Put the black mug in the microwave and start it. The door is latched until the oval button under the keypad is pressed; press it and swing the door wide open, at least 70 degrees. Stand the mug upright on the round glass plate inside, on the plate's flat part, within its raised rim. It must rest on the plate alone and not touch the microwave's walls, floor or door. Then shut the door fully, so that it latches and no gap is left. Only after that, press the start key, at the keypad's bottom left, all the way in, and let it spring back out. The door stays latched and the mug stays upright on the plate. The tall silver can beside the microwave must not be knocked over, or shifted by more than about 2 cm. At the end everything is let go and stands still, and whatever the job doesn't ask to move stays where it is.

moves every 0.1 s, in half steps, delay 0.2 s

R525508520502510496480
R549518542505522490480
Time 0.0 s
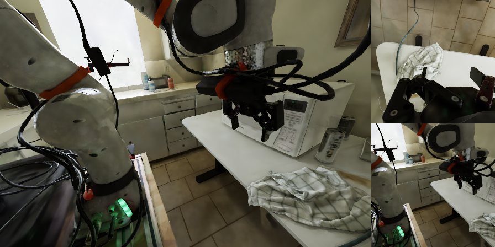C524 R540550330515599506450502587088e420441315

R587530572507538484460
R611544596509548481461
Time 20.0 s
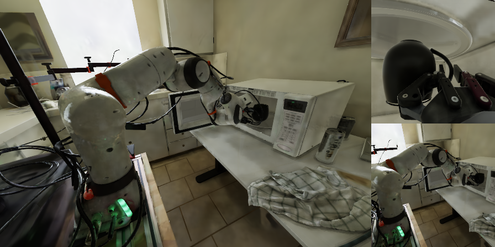C524 R610589478566549557436498576027e498509384

hold
hold
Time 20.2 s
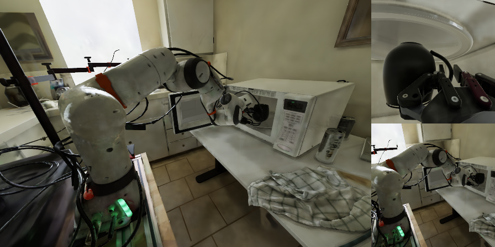C524 R610589477566549557436497577027e498510384

hold
hold
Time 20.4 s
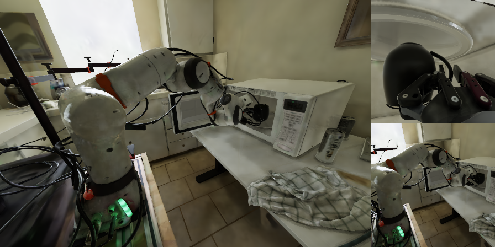C524 R610589477566549557436497577027e498510384

R487490491
R475482480
R464474469
R453468462
R439458451
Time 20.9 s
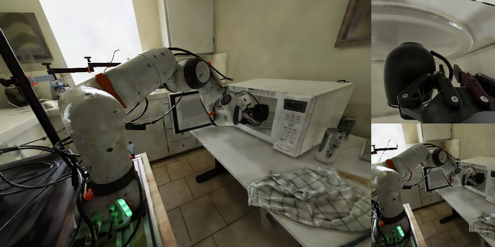C524 R609589476566548558436497576027e498508384

R428450443
R411438427491500507500
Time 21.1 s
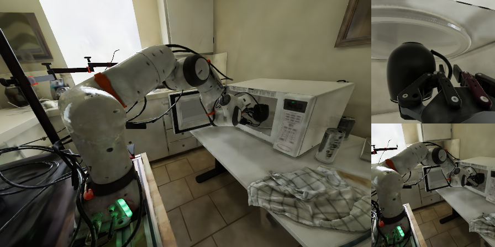C524 R606586474566547558435497576027e496504384

R398432416487500511500
R378424407479498519500
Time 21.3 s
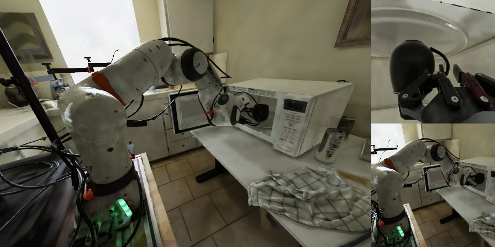C524 R602583471566547558435497576027e494497383

R363418402472496526500
R362424406468494530500
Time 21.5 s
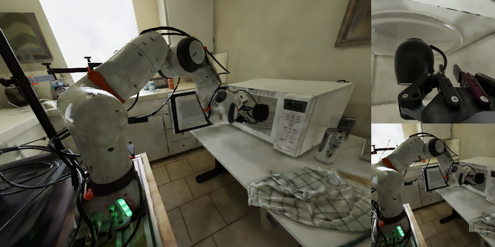C524 R598579468566549557435498576027e492490382

R368432410468494530500
R395454426476496524500
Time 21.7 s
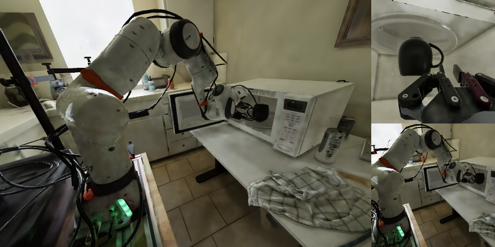C524 R591574464562556555434499575027e488479379

R420476444485498517500
R443496462491498511500
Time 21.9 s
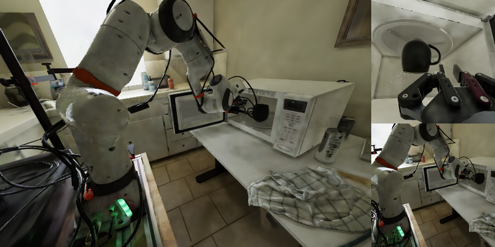C524 R584568459558563551434500575027e483467373

R460506473493498508500
R471508480496498506500
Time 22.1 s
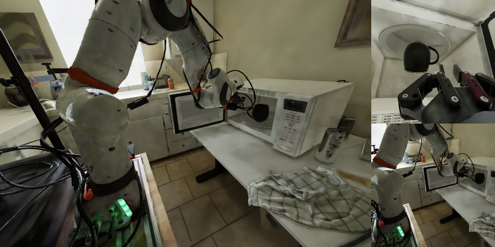C524 R582567457557565551434500575027e481465371

R475504484496498506500
R481498487
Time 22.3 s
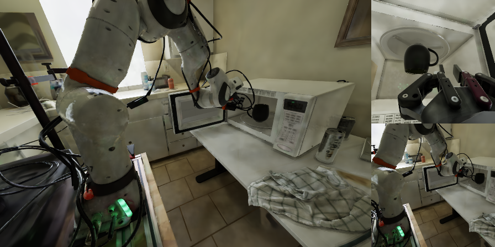C524 R581568457556566550433500574027e481464371

R489492489
R495492492
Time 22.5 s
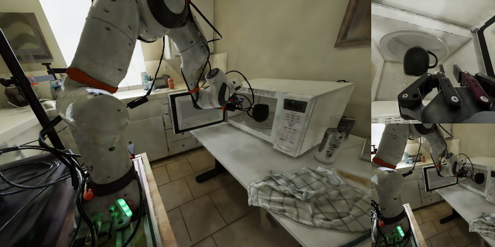C524 R579569456555567550432501573027e480463370

R498496496
hold
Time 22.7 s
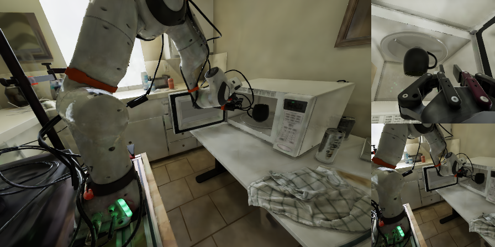C524 R578568455555567550432501574027e480462369

R502504504
R502504504
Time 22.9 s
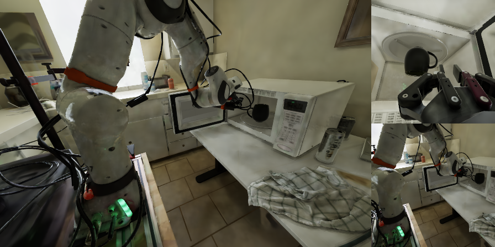C524 R578567454555568550433500574027e480462369

R504504504
R504502504
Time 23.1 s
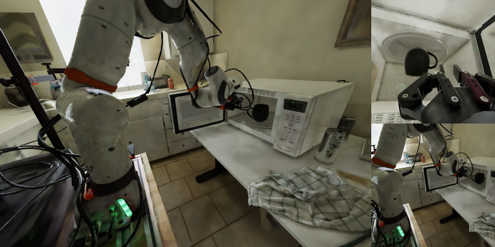C524 R578567454554568550433500574027e480462369

R506502504
R506502504
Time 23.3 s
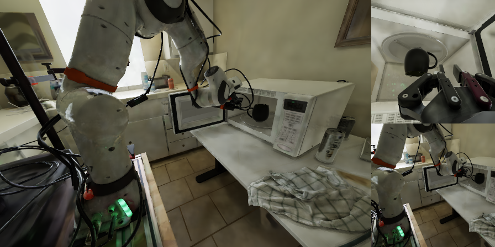C524 R578568454554568549433499574026e480461369

R506502504
R506502504
R488474499496504506495
R470444494489506513495
R443396488480510523488
R417350480476512530491
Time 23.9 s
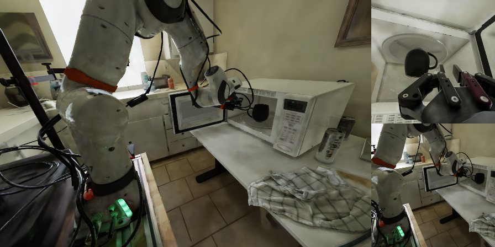C524 R577566454553571546434500575021e478459367

R394320472471514536484
R378310467469514540491
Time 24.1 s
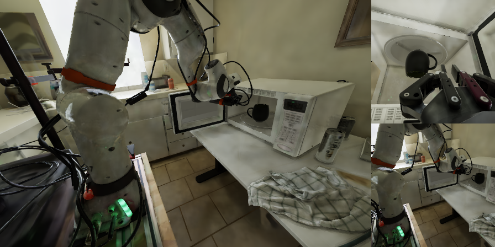C524 R573556454548578539437500577012e472453361

R364340498471502538489
R353376535471492536500
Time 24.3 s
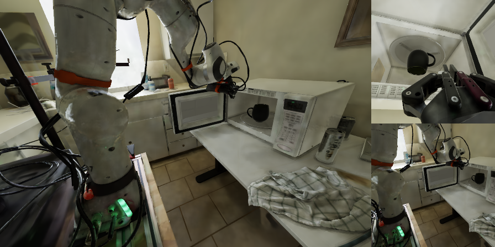C524 R565541452542585530440502580004e464446354

R353436586476474530500
R363482622480462525500
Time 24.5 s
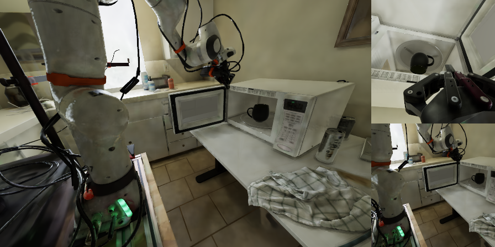C524 R554530454535591524439502579000e458443350

R375512645482454521500
R385524654484452521500
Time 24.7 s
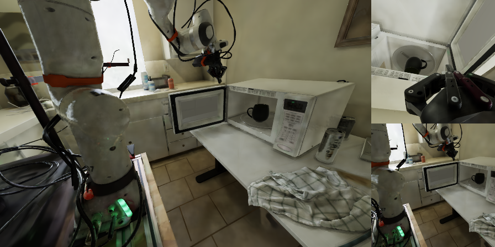C524 R545527459530593522434503575000e457443351

R390526660485450519500
R392520665485450519500
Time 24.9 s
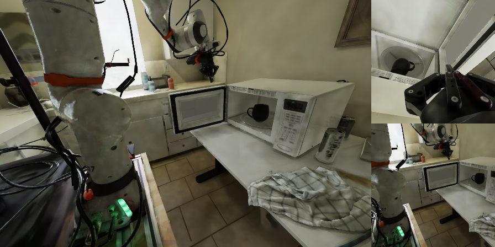C524 R534529472522595520425504565000e458446357

R398526657487452519500
R403534647489456517500
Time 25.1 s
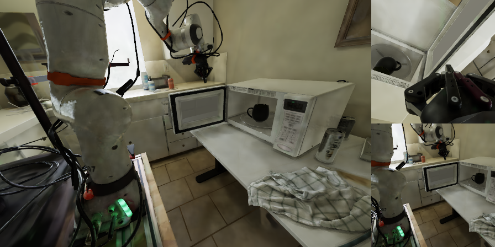C524 R526530482517597518418504557000e460449364

R428568609493466514500
R451598573497476512500
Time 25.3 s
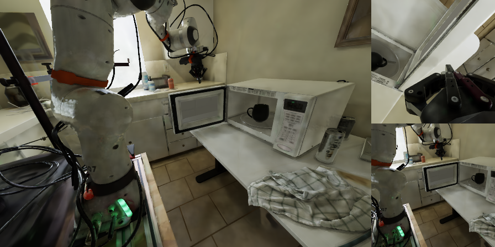C524 R519532491513598516413503549000e462453370

R469590512499486508500
R478566468504492506500
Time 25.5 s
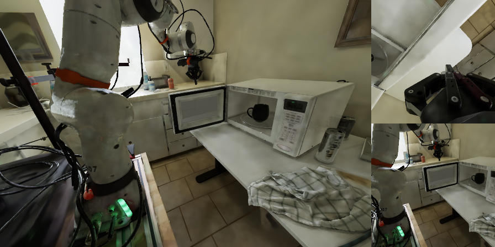C524 R515539495510598514411503545000e464457375

R479532432508496503500
R477508406510498503500
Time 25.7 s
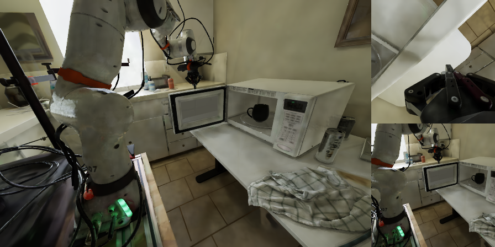C524 R515544494509599514410502545000e464457375

R473494376512500501500
R470490355514502499500
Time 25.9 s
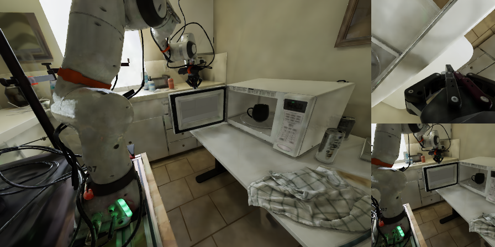C524 R516547489510598515411502546000e463454371

R476492330516506495500
R482498302516510495500
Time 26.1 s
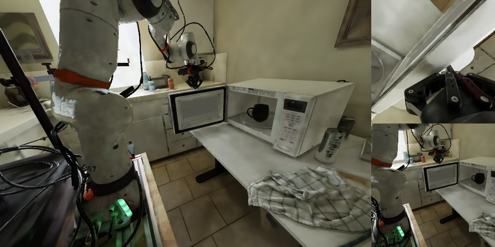C524 R516545481511598518412501547000e460449364

R499502287519516493500
R514504282519520493500
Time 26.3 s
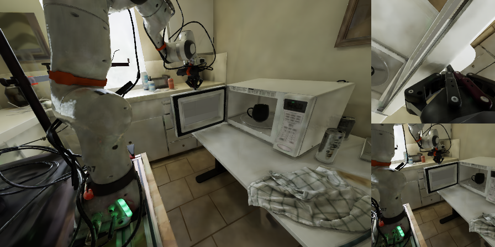C524 R516545473513597521413502549000e457445357

R533504290519524491500
R546504301519526491500
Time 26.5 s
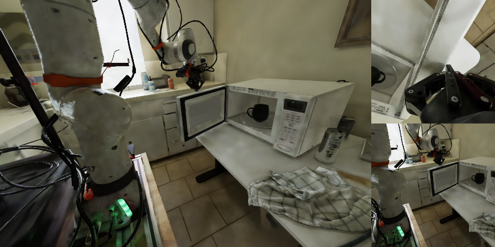C524 R519545456518595524417502556000e451441346

R565502318519528491500
R578502331517530489500
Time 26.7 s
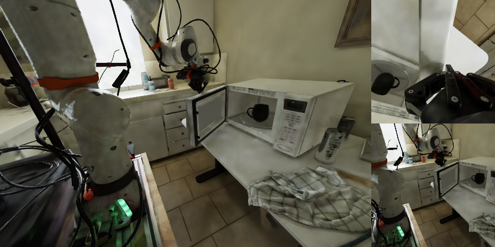C524 R523546445521594525420502561000e448439340

R595500348517532489500
R608500361515532487500
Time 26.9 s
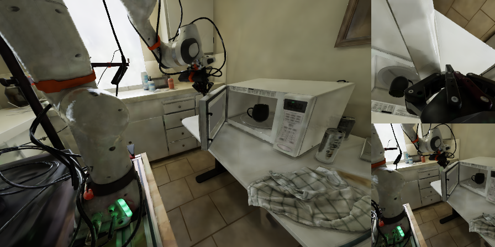C524 R532546430527593527428501569000e444438333

R623500379515532485500
R632502389513532483500
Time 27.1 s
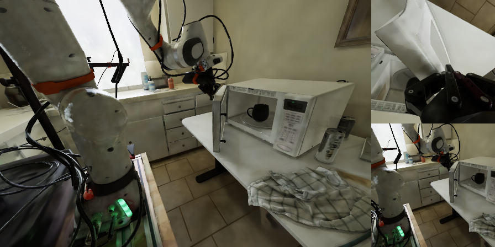C524 R538546422530591527433500574000e443438331

R643504408515530481500
R652508423516528479500
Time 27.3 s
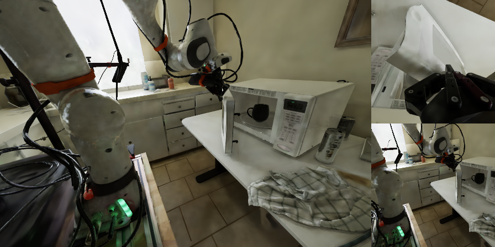C524 R551545411538589527441501581000e445438330

R653512441516526479500
R652514455514522479500
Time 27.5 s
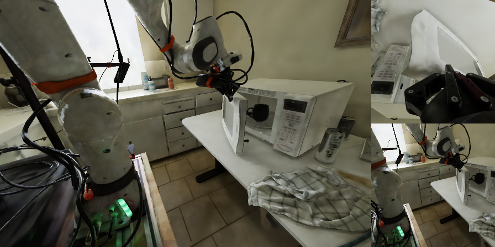C524 R561545404544585527447500585000e448438331

R651512467512518479500
R650512473510516479500
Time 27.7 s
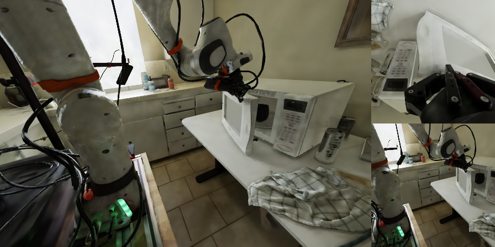C524 R569545401549583527452500587000e452439333

R638510484507512480500
R625510491505510484500
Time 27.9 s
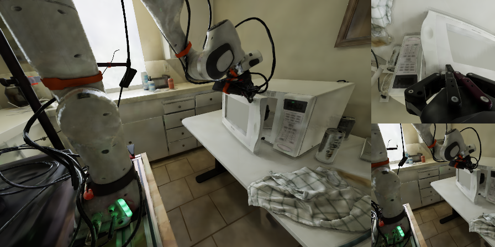C524 R578546399553580527456499590000e457440337

R606510508503506488500
R595508521503502490500
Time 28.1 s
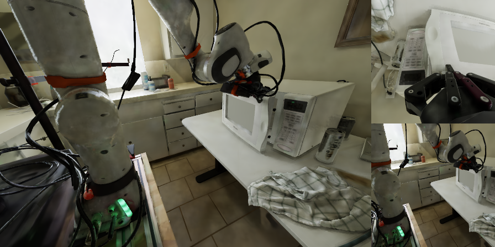C524 R589546397558577526460499591000e464443341

R588508528503500490500
R586506530503498490500
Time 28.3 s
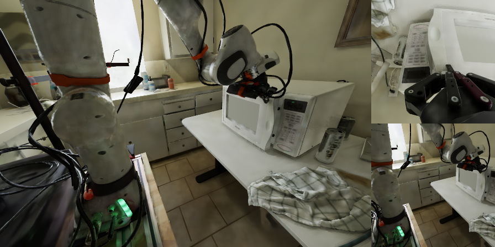C524 R593547398558577526460499592000e467444342

R586508530501498490500
R594506535501500490500
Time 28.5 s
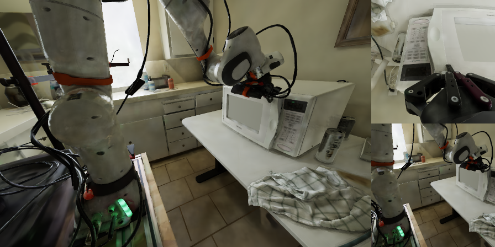C524 R598547399559576527460499592000e471446344

R572506525501500490500
R547506515501500492500
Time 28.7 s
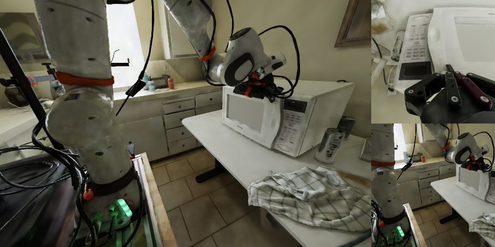C524 R602547401560575527460499592000e474448345

R529504510500500494500
R500500500500500500500
